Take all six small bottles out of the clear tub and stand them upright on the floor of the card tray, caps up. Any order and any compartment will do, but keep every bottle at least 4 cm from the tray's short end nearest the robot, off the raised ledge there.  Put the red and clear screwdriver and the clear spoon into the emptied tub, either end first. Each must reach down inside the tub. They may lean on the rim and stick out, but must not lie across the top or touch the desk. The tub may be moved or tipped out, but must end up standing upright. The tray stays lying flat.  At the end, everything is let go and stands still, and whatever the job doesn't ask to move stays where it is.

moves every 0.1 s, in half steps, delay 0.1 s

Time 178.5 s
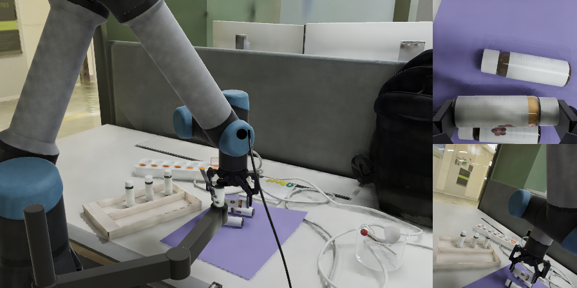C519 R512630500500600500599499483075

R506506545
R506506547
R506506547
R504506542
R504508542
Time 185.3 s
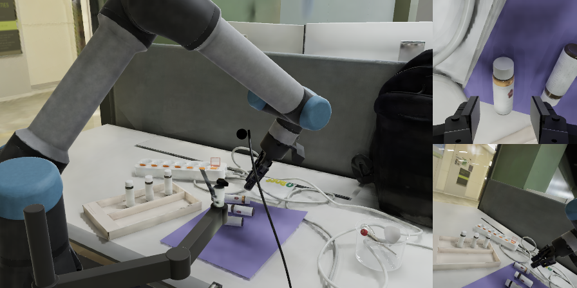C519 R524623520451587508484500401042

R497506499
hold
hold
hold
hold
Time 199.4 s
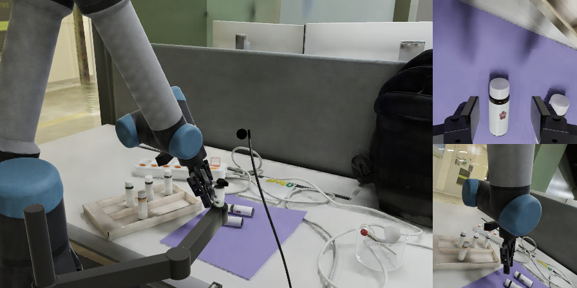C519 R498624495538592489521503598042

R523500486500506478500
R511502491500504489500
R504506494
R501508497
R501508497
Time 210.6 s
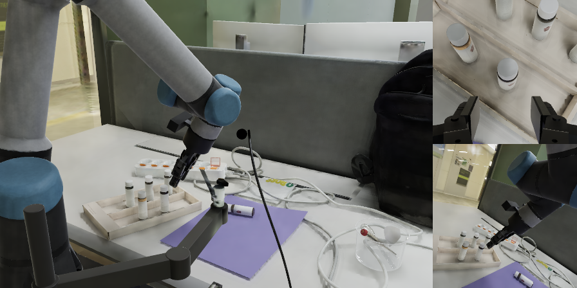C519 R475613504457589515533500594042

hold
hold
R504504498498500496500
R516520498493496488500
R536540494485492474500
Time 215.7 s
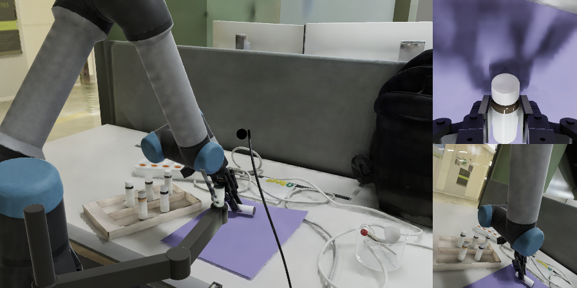C519 R516634507547587484533500594022

R496460502519502546490
R494458502523502556490
R495454504524504559490
R494452502525504561490
R494452502526504563490
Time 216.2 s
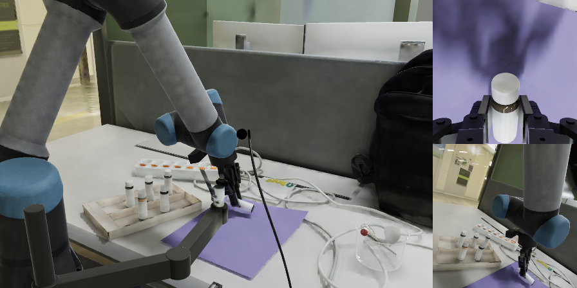C519 R515629507526596491534500594022

R493452503526504563490
R493450505528504562490
R493450505528504562490
R495448504528504562490
R495448504528504562490
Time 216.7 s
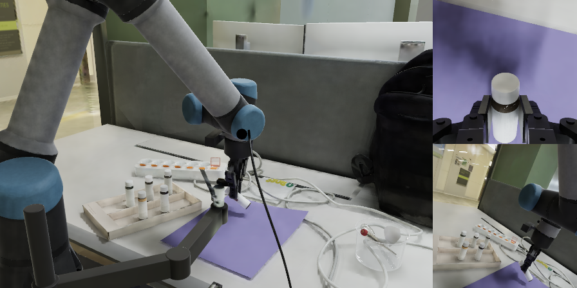C519 R514624507493600504536499593022

R497448503526504563490
R497448503526504563490
R496462502520502548490
R496472502514502533490
R498484501508502519490
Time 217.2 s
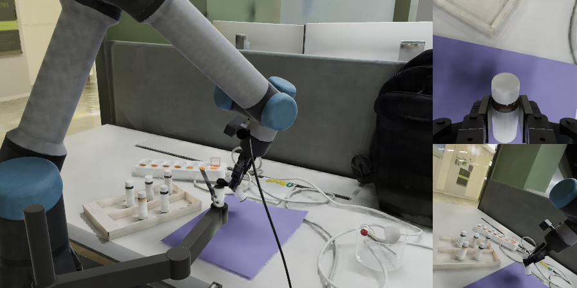C519 R514616507461590518538499592022

R498490501504500509490
R498496501
hold
hold
R474504506504500509490
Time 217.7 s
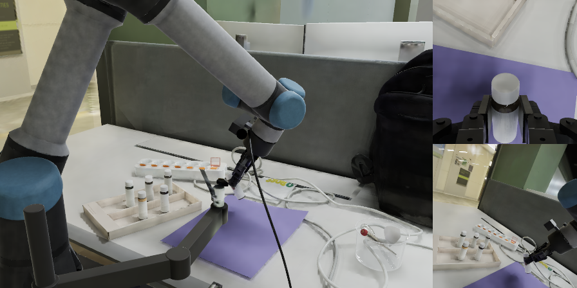C519 R514615507457588519538498592022

R415512520514498533490
R347516537523498562490
R290510551533500586490
R276498559537506595490
R306490554531508582490
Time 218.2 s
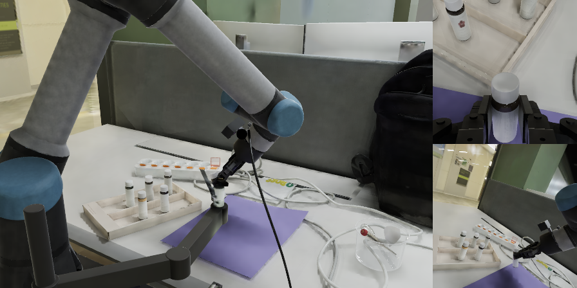C519 R499617511439575526538499593022

R364488538522508558490
R417492523513506536490
R453496513506504519490
R474500506504502509490
R484502502
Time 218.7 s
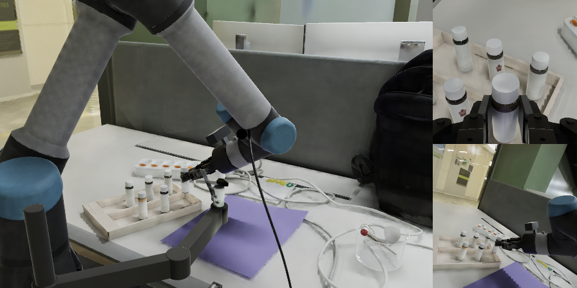C519 R480615517422551536542500591022

R489502500
R491502499
R496502500
hold
hold
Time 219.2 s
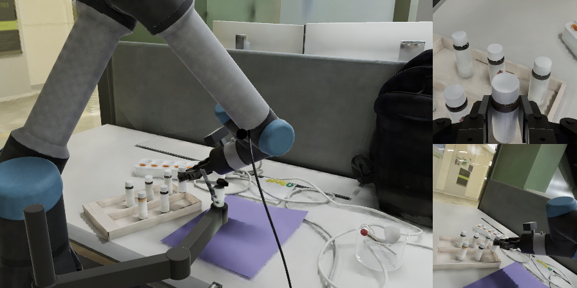C519 R478615517421549536542500591022

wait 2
R502512499
R502524499
R502536499
R500542500
R500546500
R500544500
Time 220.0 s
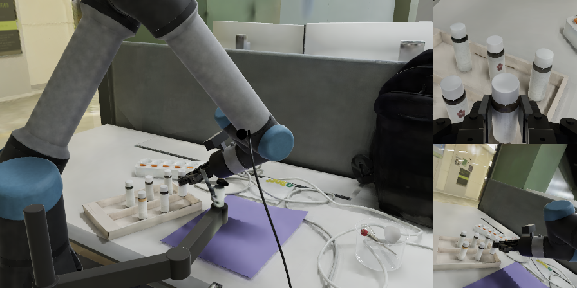C519 R478620517421550536542500591022

R500538500
R499530498
R499522498
R499516498
R499510498498500501521
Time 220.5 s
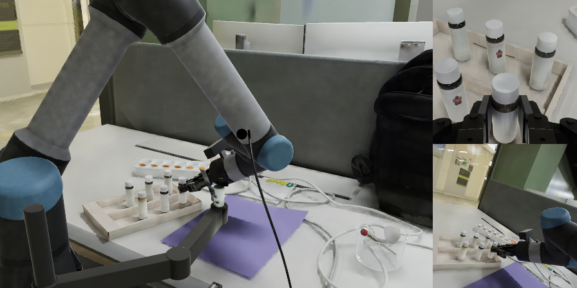C519 R478624517421550536542500591022

R500508500498500501521
R500504500498500501521
R500502500500500500521
R509494496500500500515
R519484492
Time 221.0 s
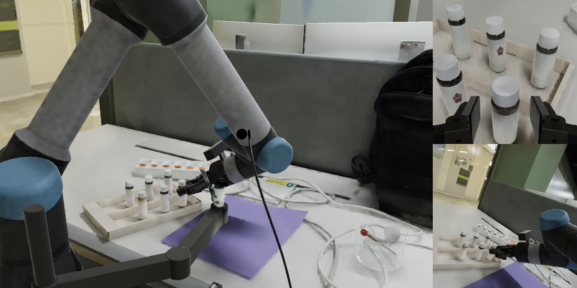C519 R478625517421550536541500591042

R526476489
R533470486
R531472487
R529468490
R525464492
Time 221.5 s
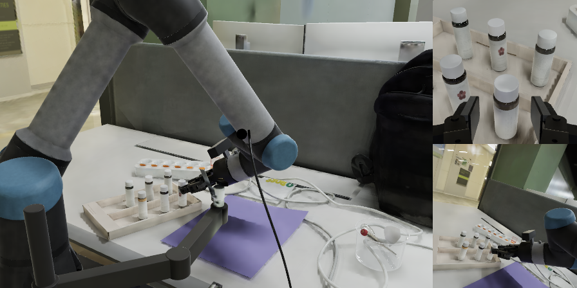C519 R481623515421550536541501591042

R523460493
R523458493
R523456493
R523456493
R523454493501500497540
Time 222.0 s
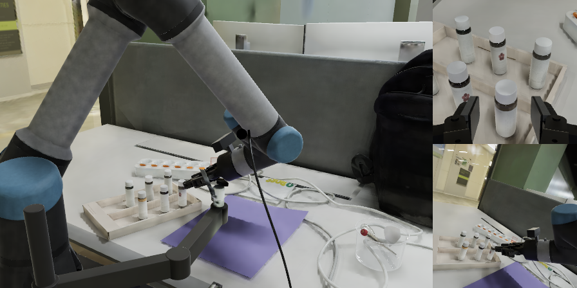C519 R484618514421549535541501591042

R522454491501500497540
R519464492501500497540
R513472495501500497540
R512482497500500500530
R508486499500502500516
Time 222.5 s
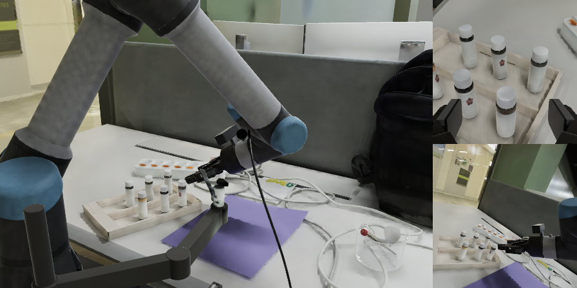C519 R485613513421550535541501591076

R508490499
R506492500
R506492500
R504494500
R503496501
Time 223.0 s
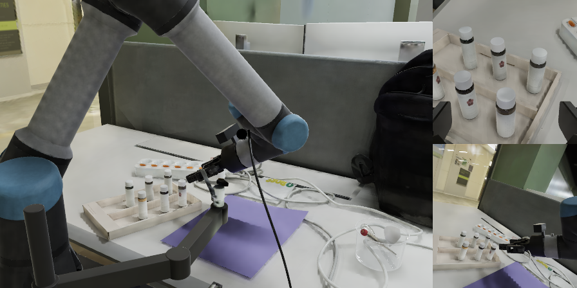C519 R486612513421550536541501591085

hold
hold
hold
hold
hold
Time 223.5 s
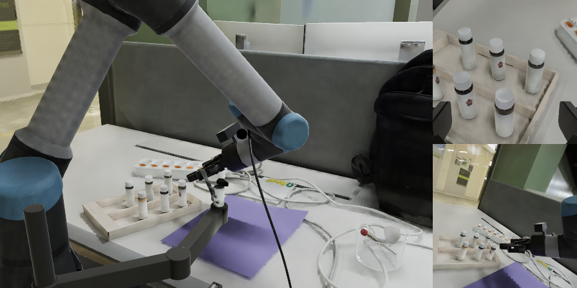C519 R486612513421550536542501591085

hold
hold
hold
hold
hold
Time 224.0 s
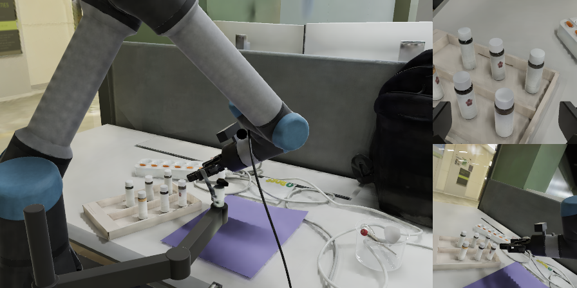C519 R486612513421550536542500591085

hold
hold
hold
hold
hold
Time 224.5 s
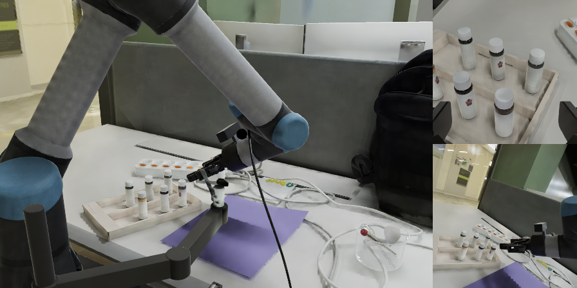C519 R486612513421550536542500591085

done
